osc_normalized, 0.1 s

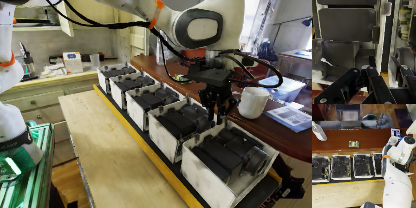R 657 -254 197, 4 -13 -99, -27 96 -13, 29. Camera 313 -607 496, 32 81 -49, 94 -35 3

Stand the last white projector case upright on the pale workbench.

[0.004, -0.001, -0.001, 0.000, 0.000, 0.000, 0.35]
